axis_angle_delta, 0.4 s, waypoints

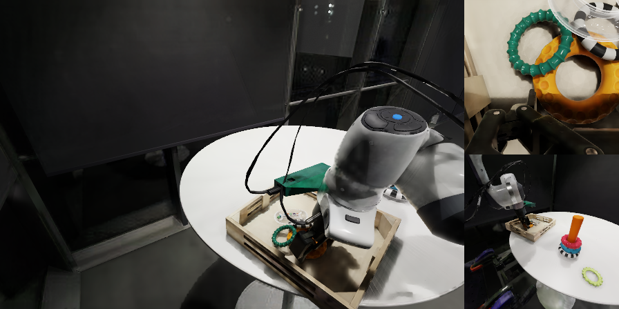R 499 240 8, 23 -1 -97, -4 -100 -1, 83. Camera 283 556 444, 77 -42 -47, -50 -87 -4

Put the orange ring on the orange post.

position: -5.3 -0.4 3.5; rotation: -0.05 1.00 0.03 19.7; gripper: 6.5
